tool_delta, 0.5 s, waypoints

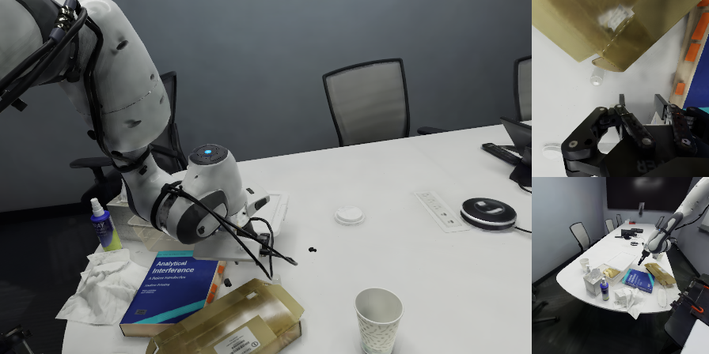R -109 561 665, 6 96 27, -98 1 20, 48. Camera 635, -5 46 89, 99 11 0

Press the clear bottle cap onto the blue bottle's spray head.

R508448501502522516501
